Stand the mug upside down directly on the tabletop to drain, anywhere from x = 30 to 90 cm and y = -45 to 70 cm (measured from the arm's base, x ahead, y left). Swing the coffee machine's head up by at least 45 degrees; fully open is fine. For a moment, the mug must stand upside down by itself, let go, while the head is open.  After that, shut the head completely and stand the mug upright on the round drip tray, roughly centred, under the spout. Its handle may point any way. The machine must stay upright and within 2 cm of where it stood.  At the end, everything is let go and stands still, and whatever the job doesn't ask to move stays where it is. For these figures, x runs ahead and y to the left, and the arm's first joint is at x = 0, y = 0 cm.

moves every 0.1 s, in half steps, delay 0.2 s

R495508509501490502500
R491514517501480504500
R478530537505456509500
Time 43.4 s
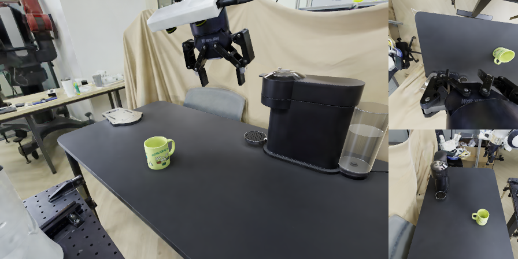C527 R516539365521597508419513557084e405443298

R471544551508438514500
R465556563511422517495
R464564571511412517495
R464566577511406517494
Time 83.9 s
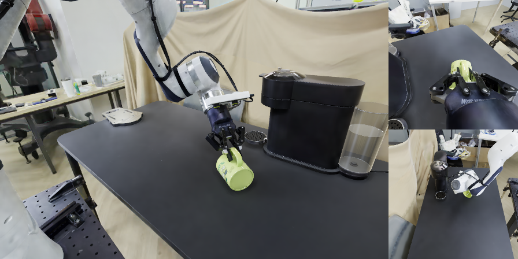C527 R528601383525566430406498465025e453477360

R505508496496502495477
R503510498496502495483
R503510498496502495483
R503510498496502495483
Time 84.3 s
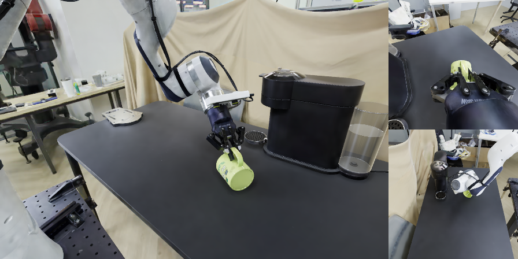C527 R528600384526566429406499465017e453477360

R503510498
R503510498
R503510498
R503510498
R503492498
R503474498498504497490
R509454505504508499490
R513432513511512501490
R519420528526520507490
R524412537537526512490
R525414551552530515490
R527422563562532515490
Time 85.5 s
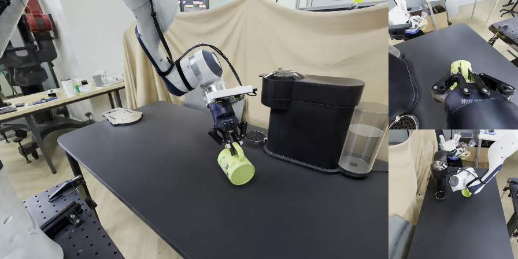C527 R530595388520573434404501472017e453475358

R521434572570534514490
R517440576570534511490
R512452580572534507490
R507460583572534504490
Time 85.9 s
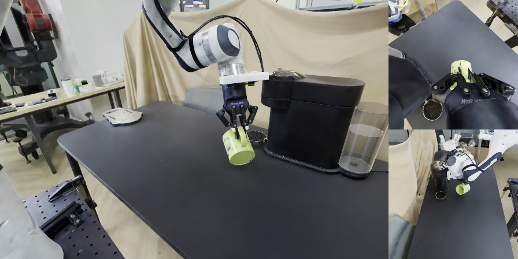C527 R534588398505592460400501491017e456470350

R503476582571534500490
R501486576572534497490
R504498570571534493490
R511506565570534488490
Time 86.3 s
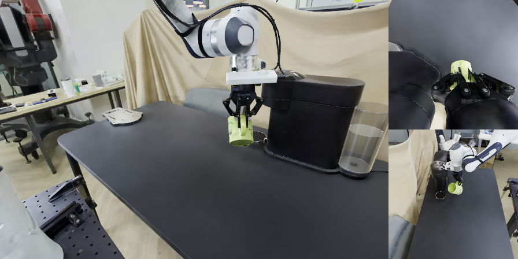C527 R538586413500600497401501511017e458467343

R520516558567534485490
R528524555565534482490
R537532550561532480490
R546540545555530480490
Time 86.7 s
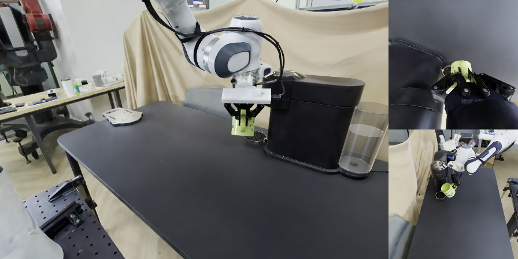C527 R542590424510594532405500530017e462469339

R545536538545524480490
R546530533538520483490
R538516526527514486490
R530502522520508490490
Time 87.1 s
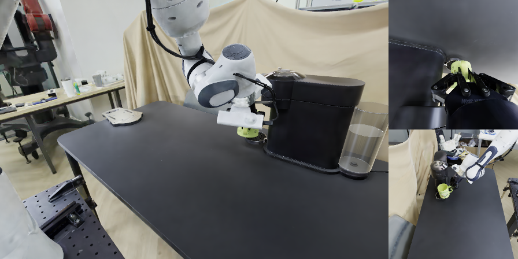C527 R547598429525582551410500544017e471476334

R525488519512504493490
R521480517508500494490
R517476515506500495490
R513476513503498495490
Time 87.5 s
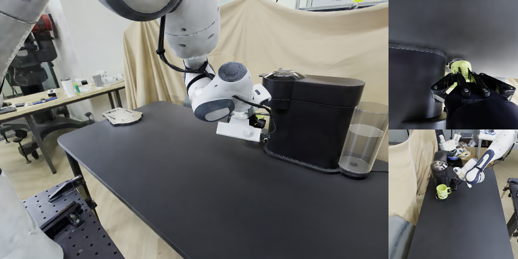C527 R549602430529578555412499548017e477483331

R511478511503498495490
R512480509
R511484507
R507490502
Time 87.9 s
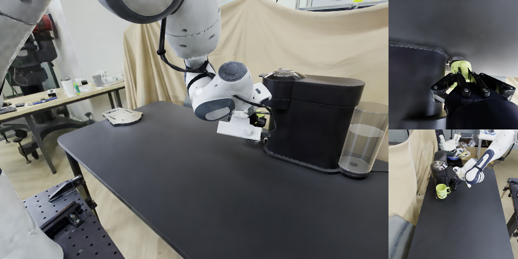C527 R550600431530577556412500547017e478483331

R503496500
hold
hold
hold
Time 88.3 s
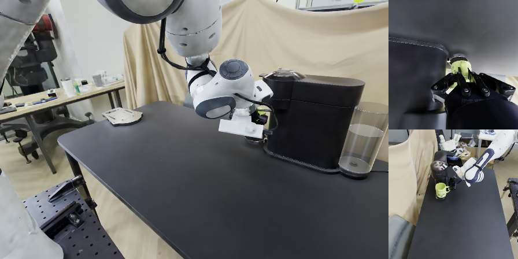C527 R551598432531576557412500547017e478483331

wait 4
R507508499
R513514500
R518520501
R521524501
R518526501
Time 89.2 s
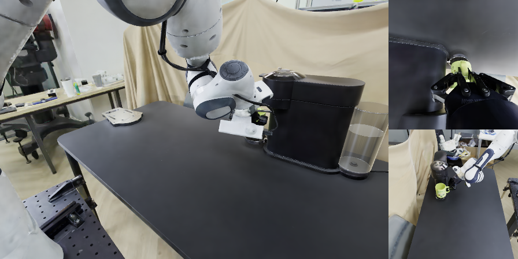C527 R551599432530576557412500547017e478484331

R514526499
R510518500
R507512499
R506506498499500498534
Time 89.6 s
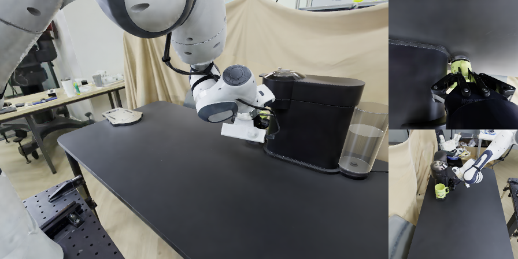C527 R553603432530576557412499547017e480487331

R504504499499500498534
R504504499497500500534
R499508498498498501525
R489492486497498502517
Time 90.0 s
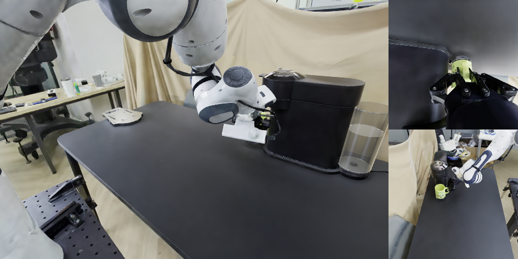C527 R554602432531576557412500548033e480488331

R479476473497498502509
R470444455497498502505
R460416440497498502505
R456402435497498502512
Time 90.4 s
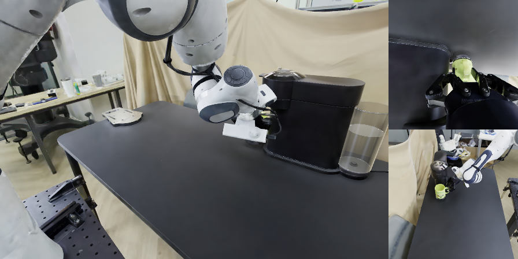C527 R554600432532575557412500548051e479485329

R454400435495498504508
R453420443494498505510
R453440450493498508500
R458468462493498508500
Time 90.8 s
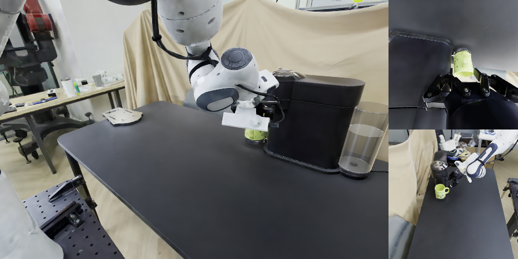C527 R553585426534574558412502548064e475476324

R464488470495498509500
R469500476495500509500
R474504480497500510500
R478502482497502510500
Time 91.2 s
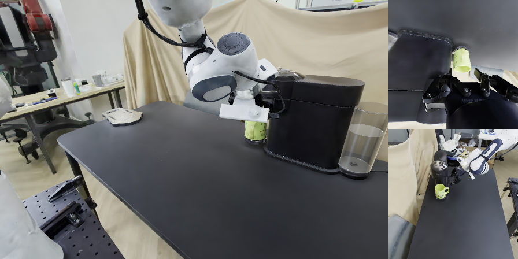C527 R551581424533575558412503547067e471471321

R478500482497502510500
R483498485498502507500
R487494490
R491496495
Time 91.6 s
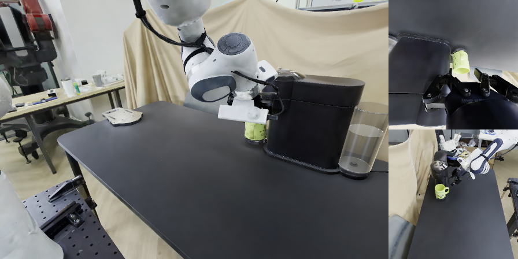C527 R549582422531576557412501547067e471470321

R496498498
hold
hold
R502502503
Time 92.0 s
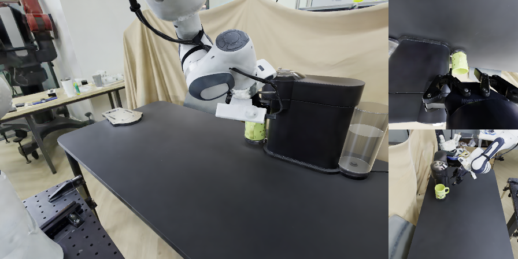C527 R548581421530577556412500547067e469468320

R502502503
R502502503
R502502503
R502502503
R502502503
R502502503
R502502503
R502502503
R502502503
R502502503
R502502503
R502500503
R504500502
R505498503
R504498502
R502498503
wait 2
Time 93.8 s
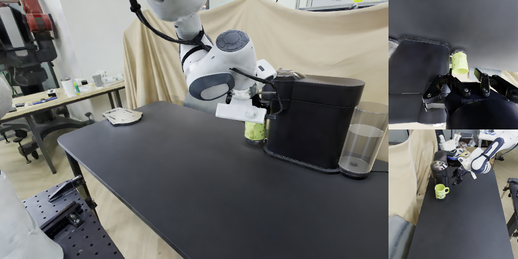C527 R548581421530577557412500548067e469468320

hold
hold
hold
hold
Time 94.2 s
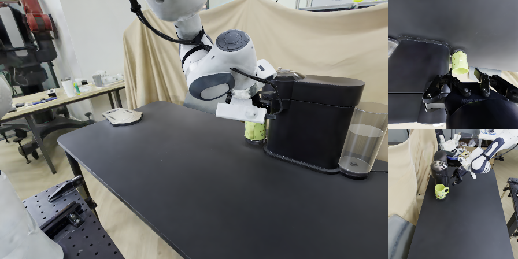C527 R548581421530577557412500548067e469468320

hold
hold
hold
hold
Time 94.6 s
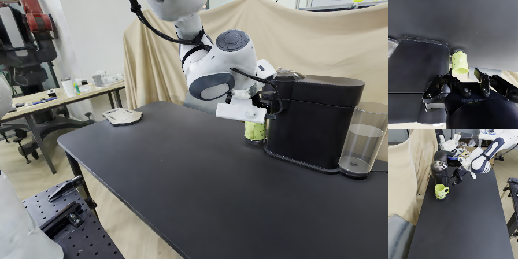C527 R548581421530577557412500548067e469468320

hold
hold
hold
hold
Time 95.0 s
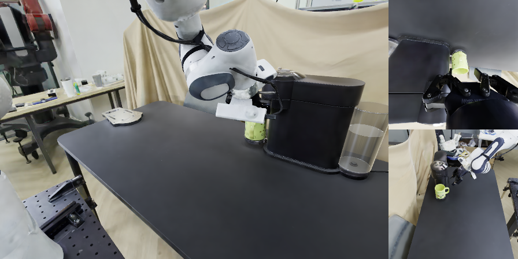C527 R548581421530577557412500548067e469468320

done
